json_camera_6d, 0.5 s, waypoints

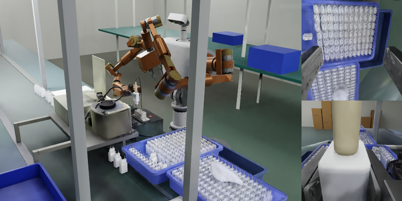R -93 -36 2062, 56 28 -78, -83 19 -53, 23. L 37 -132 1689, 26 81 53, 77 -50 39, 46. Camera 933, 0 -94 -34
{"right": {"position": [-0.093, -0.036, 2.062], "rotation": [0.005, -0.941, -0.340, -0.829, 0.186, -0.527], "gripper": 0.023}, "left": {"position": [0.037, -0.132, 1.689], "rotation": [-0.580, -0.304, 0.756, 0.772, -0.502, 0.391], "gripper": 0.046}}

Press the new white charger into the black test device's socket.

{"right": {"position": [-0.093, -0.011, 2.072], "rotation": [0.001, -0.939, -0.344, -0.830, 0.191, -0.523], "gripper": 0.017}, "left": {"position": [0.037, -0.132, 1.688], "rotation": [-0.581, -0.303, 0.755, 0.771, -0.502, 0.392], "gripper": 0.046}}
